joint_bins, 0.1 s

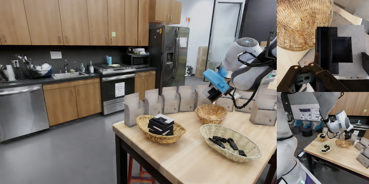R joints -42 2 14 -131 -40 173 101, 598 -267 169, 52 -36 -78, 85 11 52, 72. Camera 77 516 423, 84 -45 -31, -47 -88 1

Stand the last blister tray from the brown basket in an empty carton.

130 129 127 133 102 123 135 180
